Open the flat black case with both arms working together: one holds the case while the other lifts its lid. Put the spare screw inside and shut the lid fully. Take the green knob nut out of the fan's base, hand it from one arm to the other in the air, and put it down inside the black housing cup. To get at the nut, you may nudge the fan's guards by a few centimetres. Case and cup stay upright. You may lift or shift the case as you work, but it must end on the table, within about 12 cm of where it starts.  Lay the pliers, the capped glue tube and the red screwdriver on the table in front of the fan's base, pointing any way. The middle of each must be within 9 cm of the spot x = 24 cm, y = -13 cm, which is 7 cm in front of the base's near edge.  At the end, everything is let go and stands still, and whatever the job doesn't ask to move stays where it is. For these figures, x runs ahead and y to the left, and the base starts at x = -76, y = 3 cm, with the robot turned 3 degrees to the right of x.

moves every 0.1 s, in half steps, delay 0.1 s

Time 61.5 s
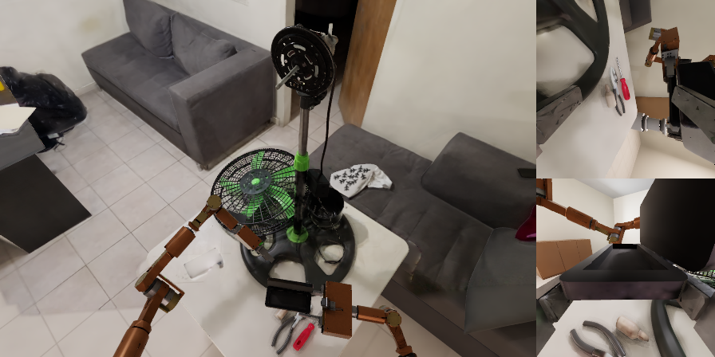C551 R521747320402499518518500598063e625786240 L487764371568558455529423443080e394732332 E500560

L278580675572496553500e409430515
L301548636555500547500e426444507
L369518581531500529500e454466501
L449504531511500511500e482486500
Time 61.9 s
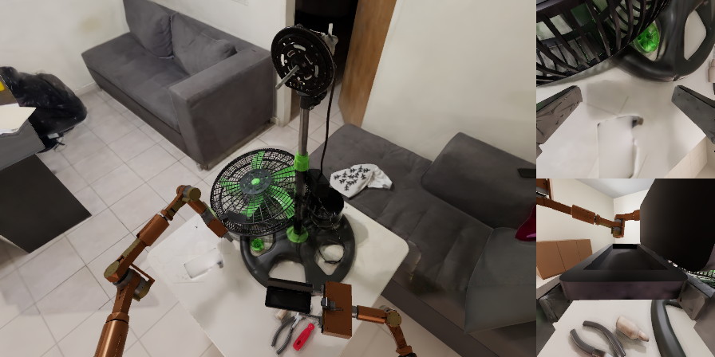C551 R520747320402499518518500598063e625786240 L446776400543589487549465420080e379720335 E500560

L492500505
hold
hold
hold
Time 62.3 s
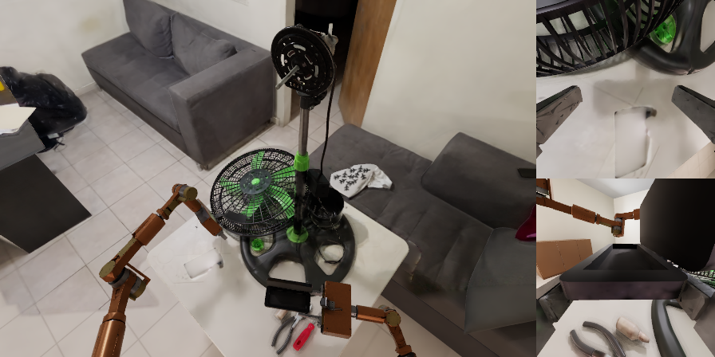C551 R520747320402499517517500598063e625786240 L445776401543590488549466420080e376718335 E500560

hold
L458516524509500509500e490496499
L358548574527504532500e463484493
L281558602539510548500e445476489
L311534577530510541500e453482489
L415510531512504519500e479492494
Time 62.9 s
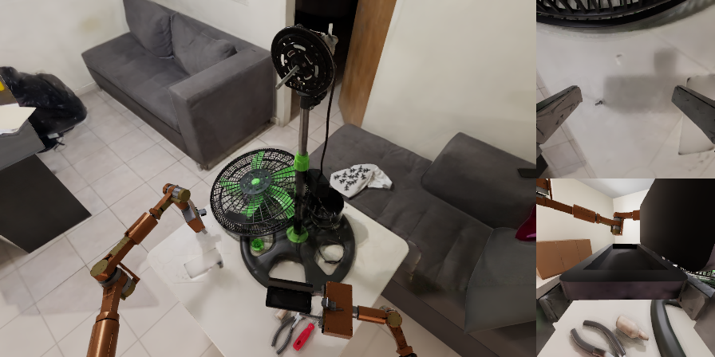C551 R521747320402499518518500598063e625786240 L411785417516598507548499413080e371716334 E500560

L486502505
hold
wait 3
L508518503e512506503
L525550510e537520507
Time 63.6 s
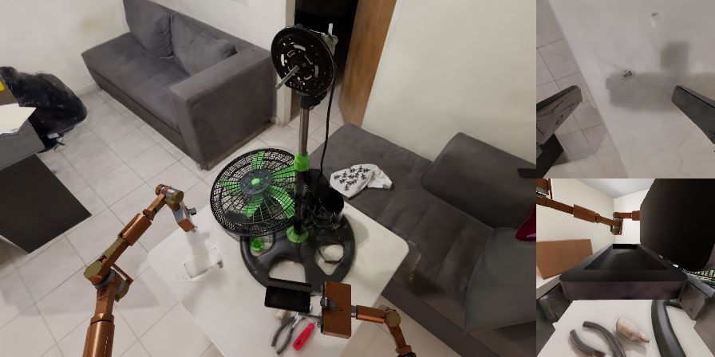C551 R520747320402499517517500598063e624786240 L409786418515599509548501412080e369716333 E500560

L529554511e543522508
L515528505e522510504
L504506500
hold
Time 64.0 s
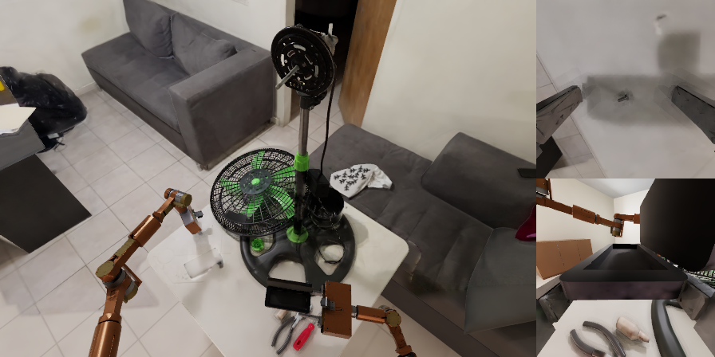C551 R521747320402499518518500598063e625786240 L413794419515599508548500412080e374718334 E500560

hold
hold
hold
L500502500500500500460
L500504502500500500460
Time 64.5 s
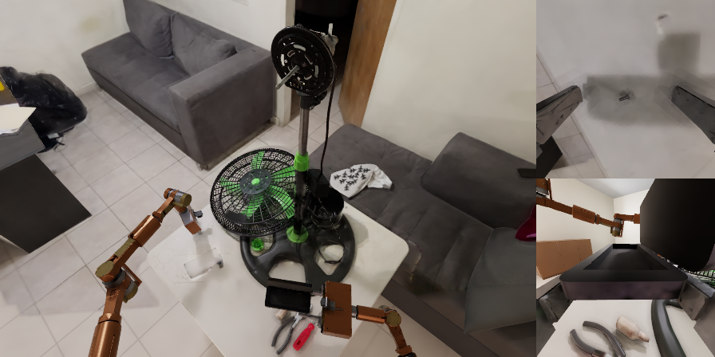C551 R521747320402499518518500598063e625786240 L413794419515599508548500412061e374718334 E500560

L500506500500500500460
L500504500500500498473
L500504500500500500489
L500504500
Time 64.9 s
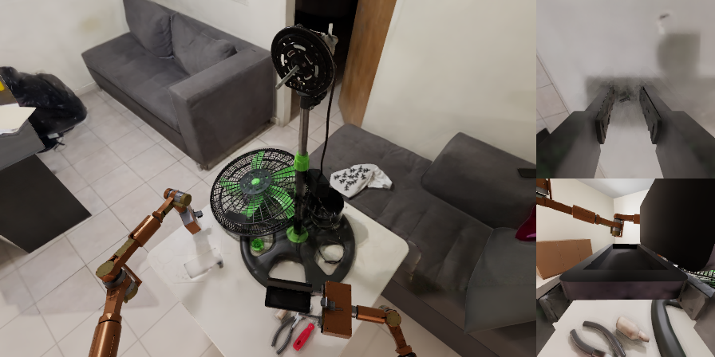C551 R521747320402499518518500598063e625786240 L413795420515599508548500412020e374719334 E500560

L498504500
L498506500
L500506500
L500504502
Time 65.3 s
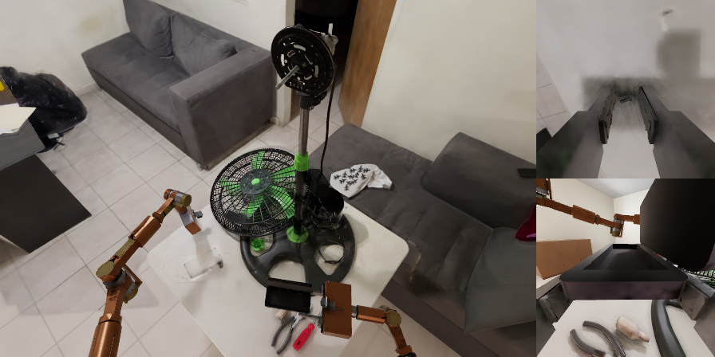C551 R521747320402499518518500598063e625786240 L412795420515599509548500412019e374719334 E500560

L500504502
L500504500
L500500500
L500500500
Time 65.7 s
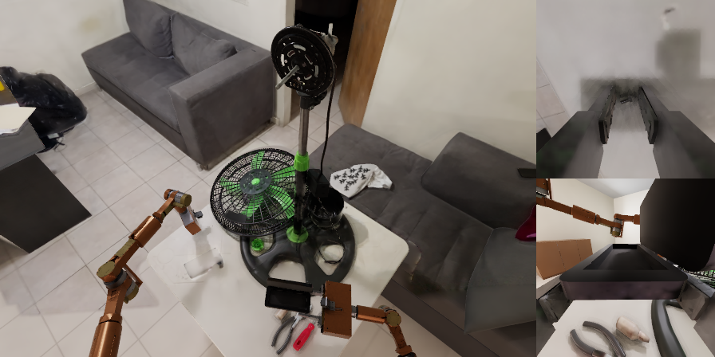C551 R520747320402499517517500598063e624786240 L412796420515598509548500412019e375719334 E500560

hold
L500498500
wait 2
L500498500500500500495
L500498498500500500495
L500500500500500500493
L500500500500500500493
L502498500500500500495
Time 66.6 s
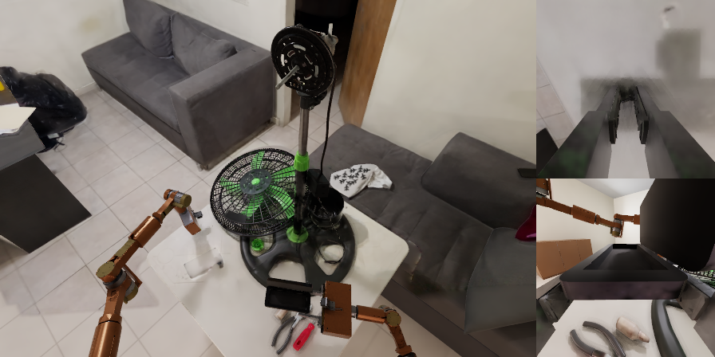C551 R520747320402499517517500598063e624786240 L412796420515599509548500412010e374719334 E500560

L500498500500500500495
L500500500500500500495
L489454495500500500505
L479406488
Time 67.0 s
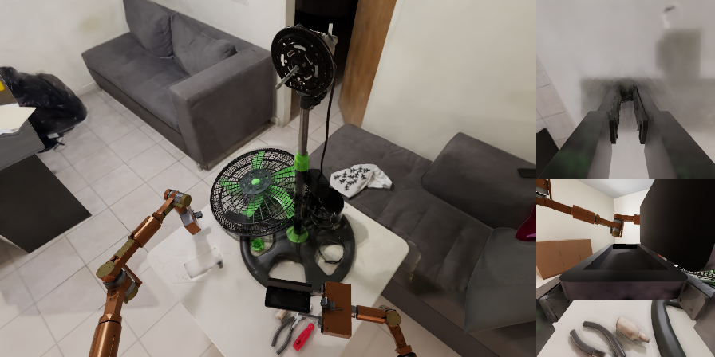C551 R521747320402499518518500598063e624786240 L411793418514599507548500412010e373718334 E500560

L485436493
L496482500
hold
hold
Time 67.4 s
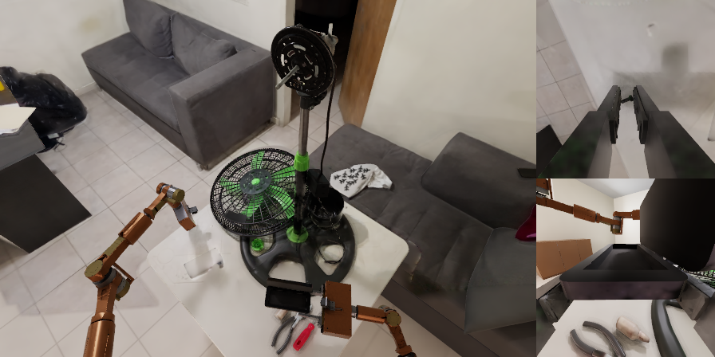C551 R520747320402499517517500598063e624786240 L409784418515598509548501412010e368715333 E500560

hold
L510500497e502502500
L537500486499506494500e502508498
L574498471501512488500e502516496
L604494456500516484500e501524492
L627488438500520480500e503530492
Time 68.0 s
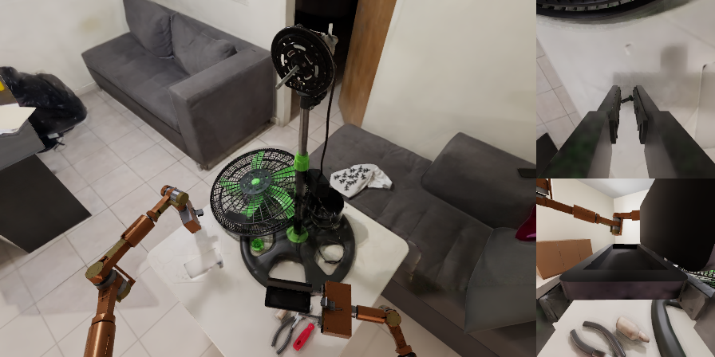C551 R520747320402499517517500598063e624786240 L423783412522597507541497409010e368718332 E500560

L643476420502524476500e503538488
L649462401501528472500e502542484
L647450383501528470500e500544482
L640436370503528468500e500548478
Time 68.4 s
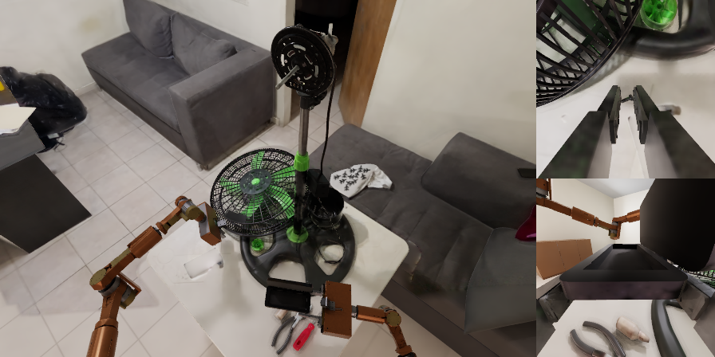C551 R520747320402499518518500598063e625786240 L455775392543590502521492403010e369726329 E500560

L625422359503528466500e500550476
L604414353503526466500e499548474
L582408351505524467500e497548472
L562408353505522469500e499544472
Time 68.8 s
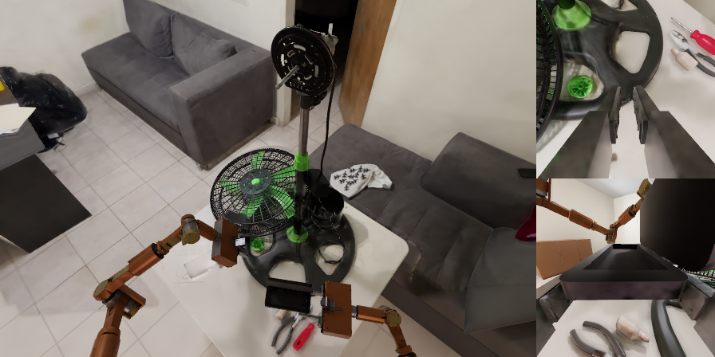C551 R520747320402499518518500598063e625786240 L479757361564576494500492400010e368736324 E500560

L543412363505520471500e499542472
L524420375505518473500e497538474
L512430392506516477500e498532476
L504444413504512483500e498524482
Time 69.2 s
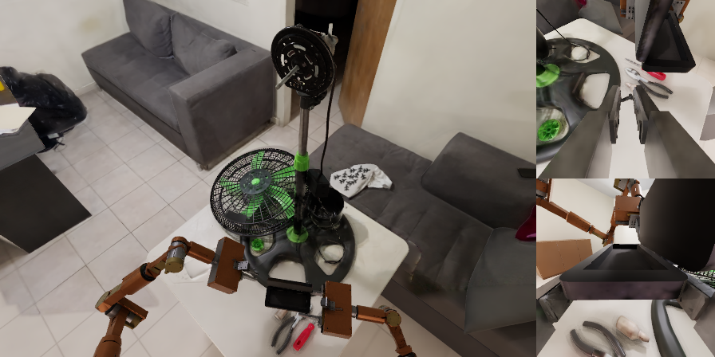C551 R521747320402499518518500598063e625786240 L485739334577563487485498401010e368744318 E500560

L500460438503506488500e499518486
L499478464501504492500e499512490
L499494488e500504496
hold
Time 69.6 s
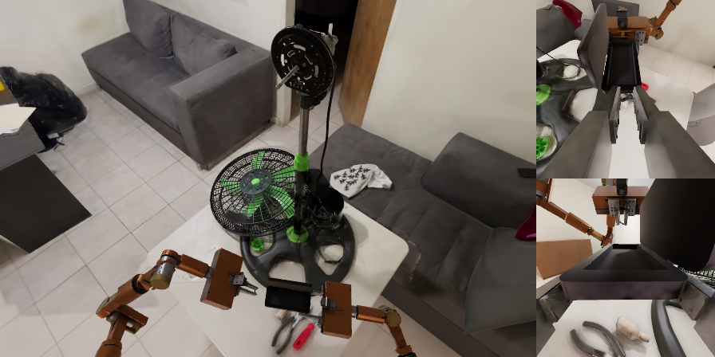C551 R521747320402499518518500598063e625786240 L485733325580558485481500402010e369748316 E500560

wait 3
L534520497e524512500
L593556487e568534497
L603560480e576536495
L551530487e538518496
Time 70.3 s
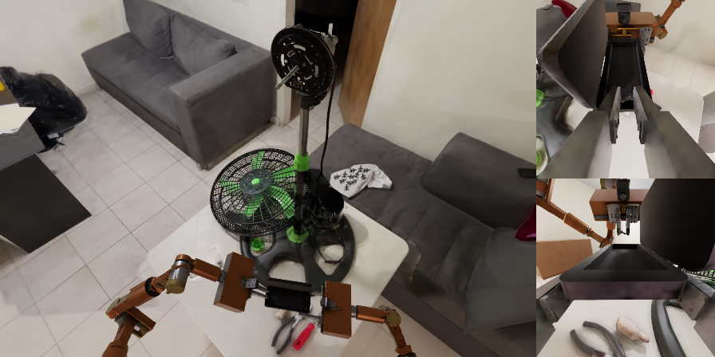C551 R521747320402499518518500598063e625786240 L500742322580558484481500402010e376751316 E500560

L512506497
L500500500
hold
hold
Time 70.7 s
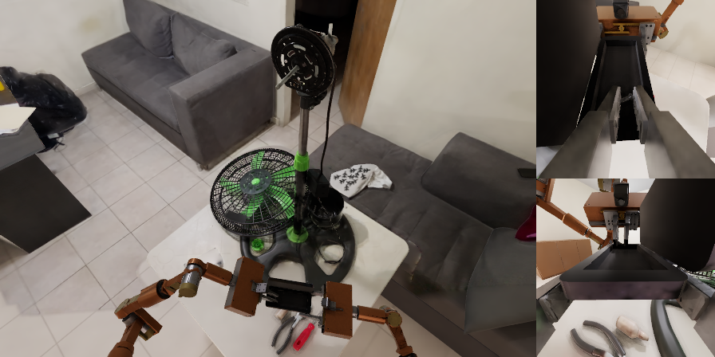C551 R521747320402499518518500598063e625786239 L502743322580558484480500402010e380753316 E500560

L500500500500500500514
L500500500500500500508
hold
hold
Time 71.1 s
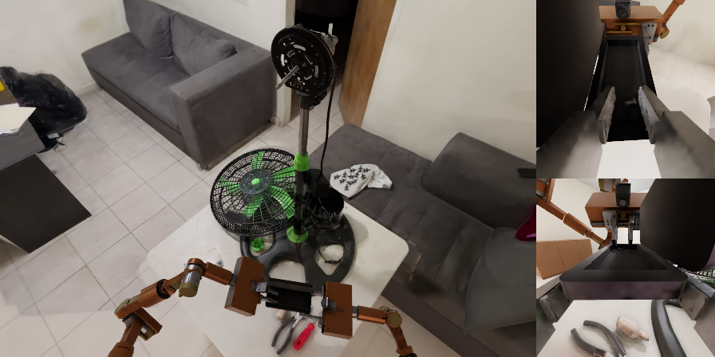C551 R521747320402499518518500598063e625786239 L502743322580558484481500402018e379753316 E500560

hold
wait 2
L462474506
L427448511
L420444524
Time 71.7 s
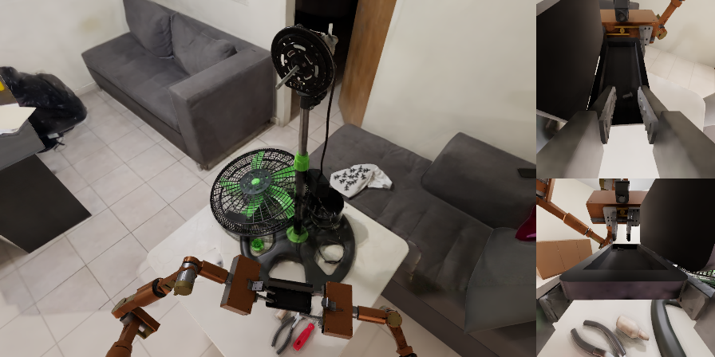C551 R521747320402499518518500598063e625786239 L494738323580557484481499402018e376750317 E500560

L425446530
L460444556
L492442583
L522438584
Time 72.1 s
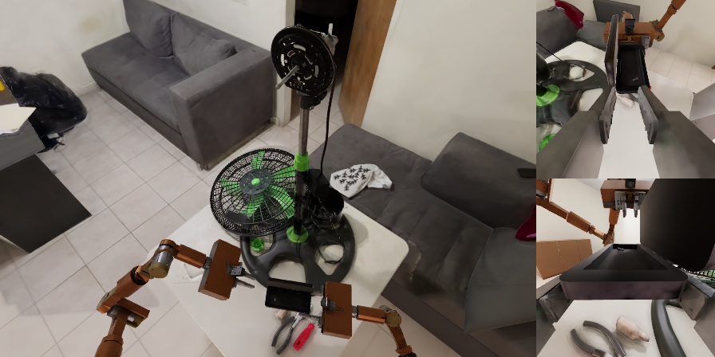C551 R520747320402499517517500598063e625786240 L484726335580558484481499402018e371742321 E500560

L542436580
L528464543
L509486509
hold
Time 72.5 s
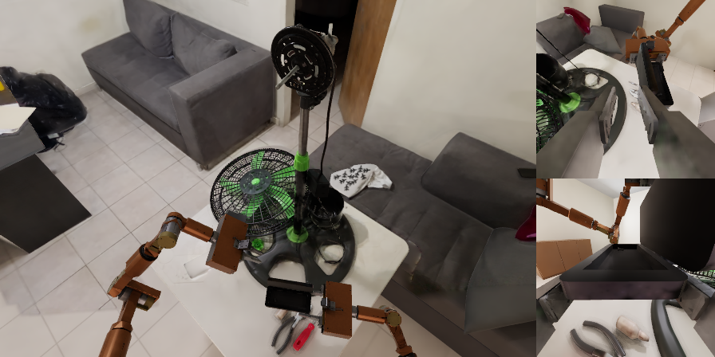C551 R521747320402499518518500598063e625786240 L490717345581557484481500402018e378735329 E500560

hold
hold
L531526505e518512498
L587578509e555538490
L597588502e561542486
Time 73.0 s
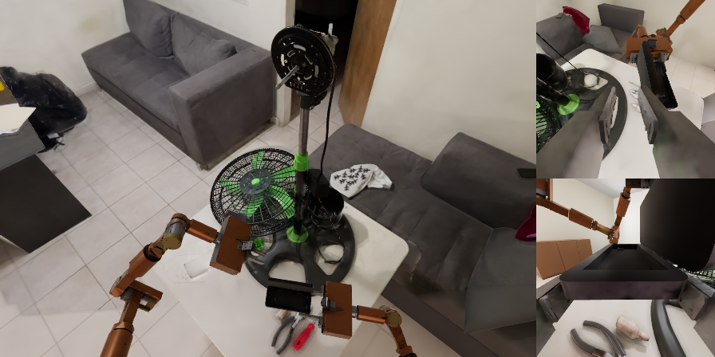C551 R521747320402499517518500598063e625786240 L498724346581557485482500402018e382737328 E500560

L550546497e531522493
L510508499
hold
hold
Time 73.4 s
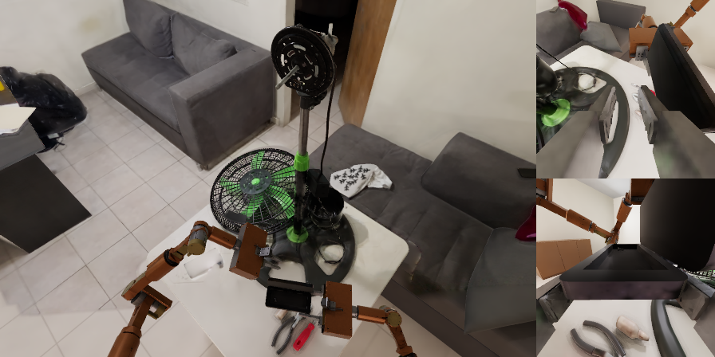C551 R521747320402499518518500598063e625786240 L505731346580558484481499402018e387742326 E500560

hold
L499506488e495506494
L493518454e486522483
L486530421e475536468
L480532405e470542463
L481526409e474536464
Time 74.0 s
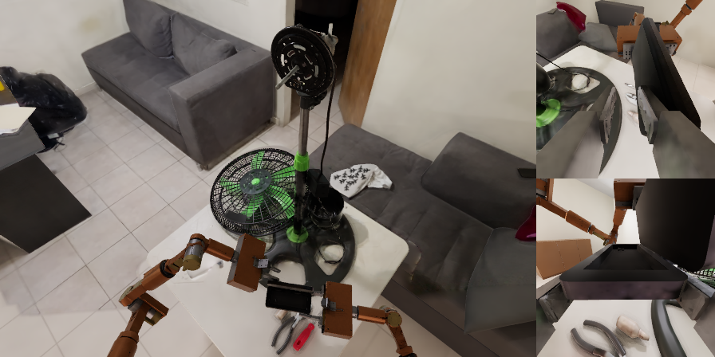C551 R521747320402500518518499598063e625786240 L502735332581557484481500402018e384747322 E500560

L485516435e483524476
L494508477e493510491
L500502496
hold
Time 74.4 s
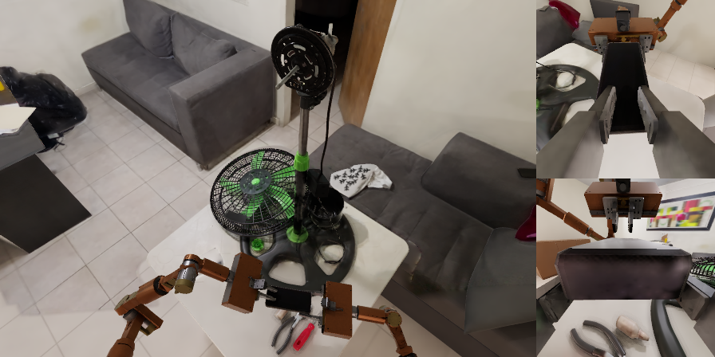C551 R521747320402499518518499598063e625786240 L500737323580557484480500402018e381751318 E500560

hold
hold
L500498500500500500540
L500498500500500500540
L500500500500500500540
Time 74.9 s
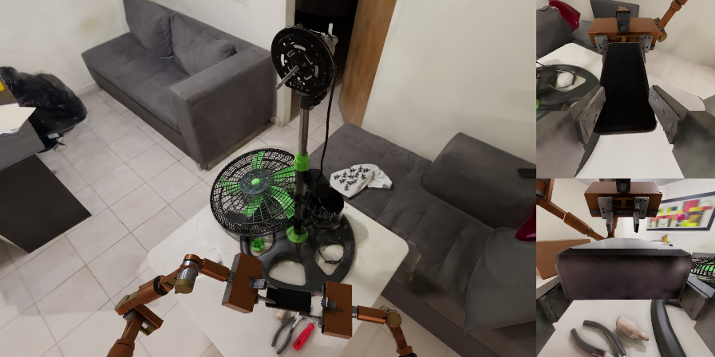C551 R521747320402499518518499598063e625786240 L501737323580557484481500402058e381751318 E500560

L500500500500500500522
L500500500500500500506
hold
hold
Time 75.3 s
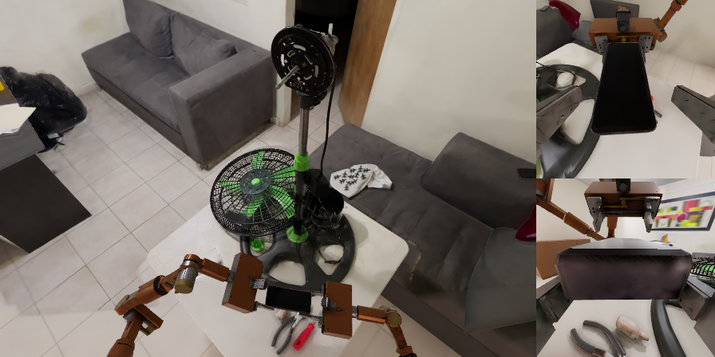C551 R521747320402499518518499598063e625786240 L501737323580557484481500402079e382752318 E500560

L520516500e512508497
L556548496e537526486
L561554490500498500500e541530484
L531528493e519514490
L506506495
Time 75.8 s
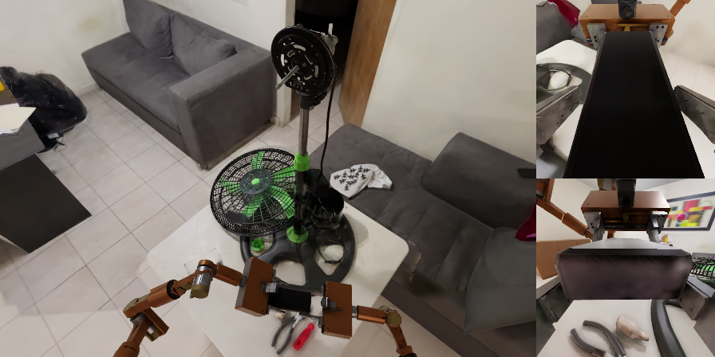C551 R521747320402499518518499598063e625786240 L510746322580558485482500402079e386754316 E500560

hold
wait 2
L500500500500500500493
L500500500500500500493
L500500502500500500486
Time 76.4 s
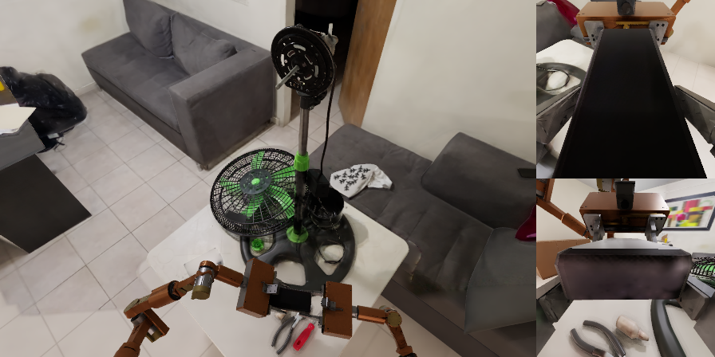C551 R521747320402499518518499598063e625786240 L510746322580558485482500402074e387755316 E500560

L500500500500500500486
L500500500500500500486
L500500500500500500486
L500500500500500500493
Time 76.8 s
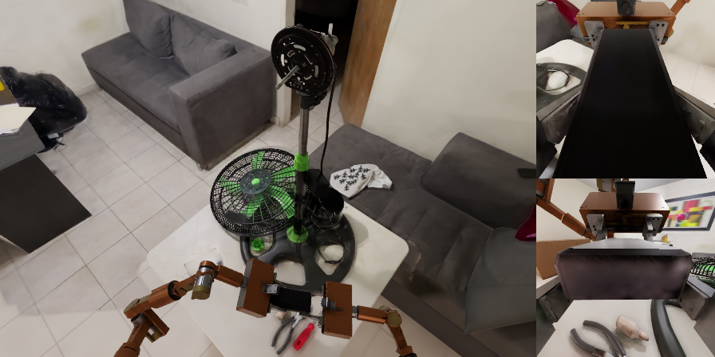C551 R521747320402499518518499598063e625786240 L510746322580558485482500402065e387755316 E500560

L500500500500500500493
L500500500500500500493
hold
hold
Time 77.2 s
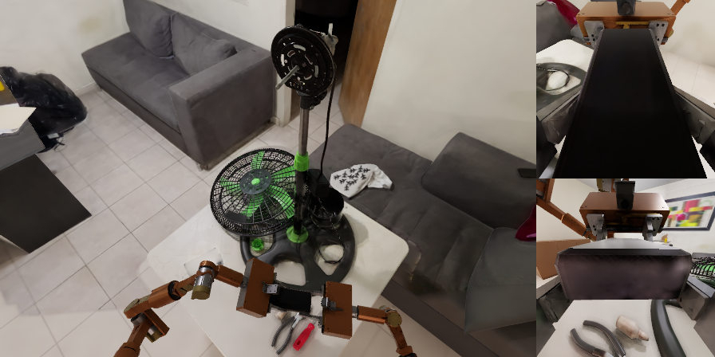C551 R521747320402499518518499598063e625786240 L510746322580558485482500402065e387755316 E500560

hold
R500500500500500500521
R500500500500500500521
R500500500500500500507
hold
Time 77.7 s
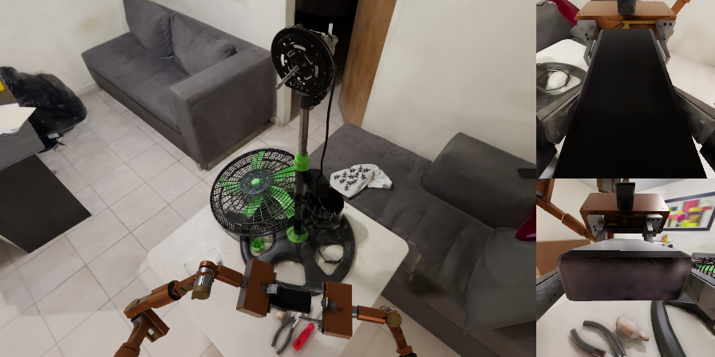C551 R521747320402499518518500598084e626786240 L510746322580558485482500402065e385754316 E500560

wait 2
R531472493 L468472505
R565444487 L437444512
R544464494 L459462512
R510492499 L488492505
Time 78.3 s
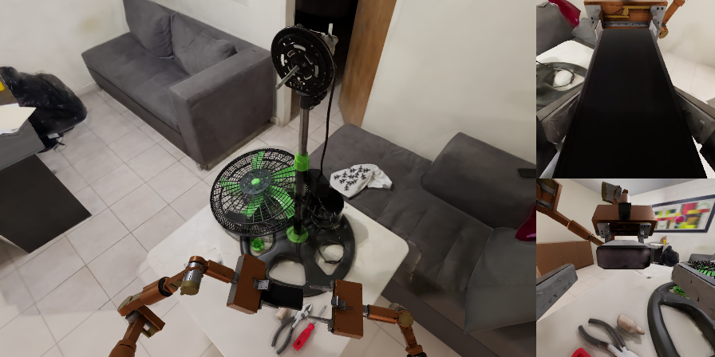C551 R530738319402498519519499598084e630785241 L502739324580558486482500402065e382752317 E500560

hold
hold
L497502508500496498490e495506494
L485510532497488494490e483524474
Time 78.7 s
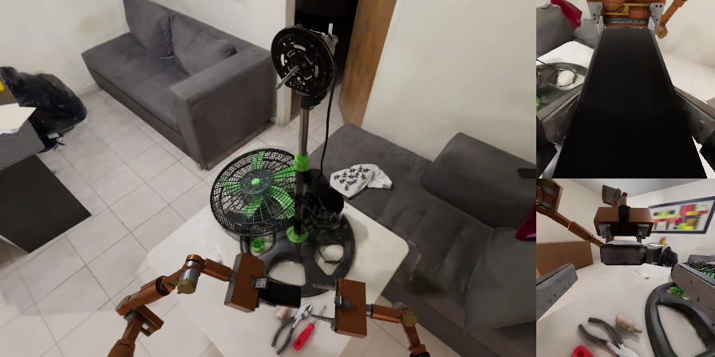C551 R530738319402498519519499598084e631785241 L502739325581557486483500401065e379753315 E500560

L466526564493474489490e466546445
L439546593490462485490e447562415
L403570610489452487490e433568390
L365592620489444493490e425564371
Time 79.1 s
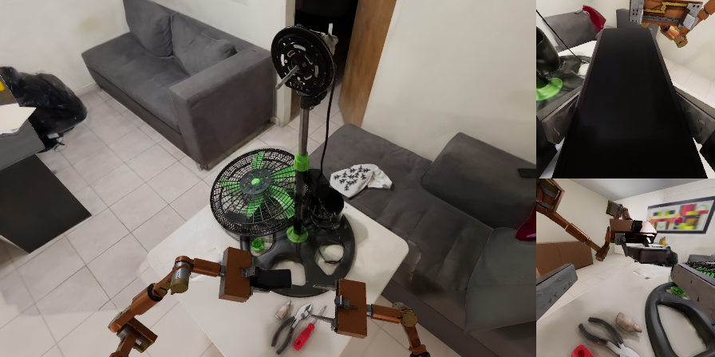C551 R530738319402498519519499598084e631785241 L489747343587548505509494401065e370763300 E500560

L327612616494440499490e419552357
L295624599496438504490e416538348
L276628575495442513490e420520351
L278616547498448516490e430504366
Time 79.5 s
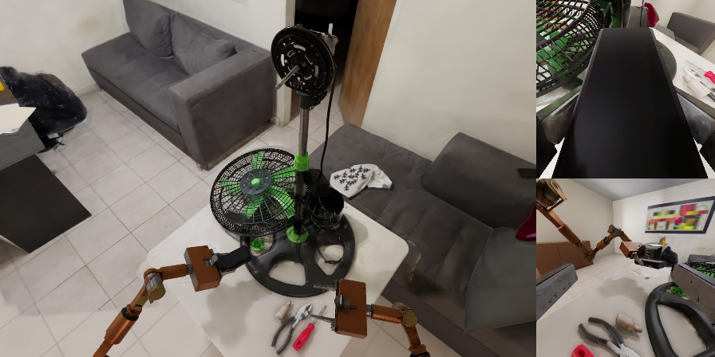C551 R530738319402498519519499598084e631785241 L447772366575551542552492415065e355771272 E500560

L297592525500458518490e442494383
L338564510500470516490e457490416
L403538500499482510490e475492448
L466516497500494504490e490496479
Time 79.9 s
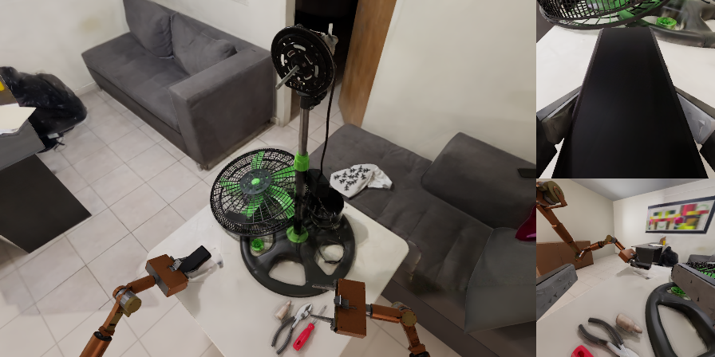C551 R529738319402498518518499598084e631785241 L412786369557558558572499431065e345771253 E500560

L494502499
L500498500
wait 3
L500514502e506504495
L500542502e511508487
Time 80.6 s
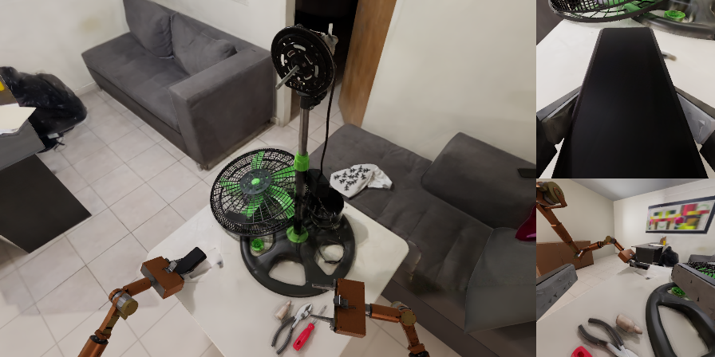C551 R529738319402498518518499598084e631785242 L411787370557558559572500431065e344771250 E500560

L500546500e511508485
L502524498e505504491
L502504498
hold
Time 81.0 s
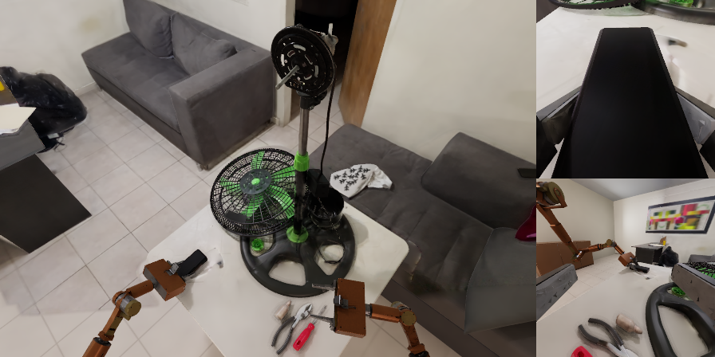C551 R529738319402498518518499598084e631785242 L411794370556558559572500431065e346772248 E500560

hold
hold
L500500500500500500516
L500500500500500500516
L500500500500500500505
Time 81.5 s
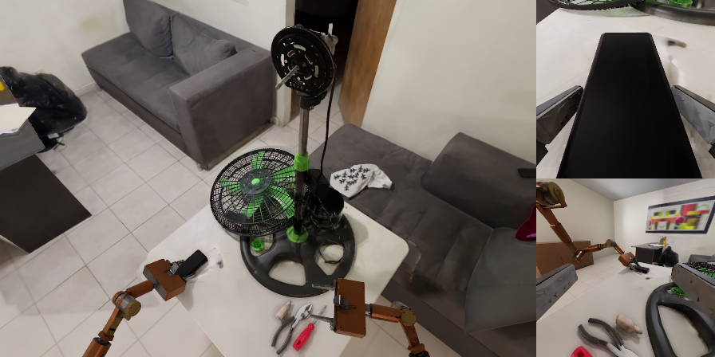C551 R529738319402498518518499598084e631785242 L411793370556558559572500431080e345772248 E500560

hold
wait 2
L500450502
L500402500
L500436502
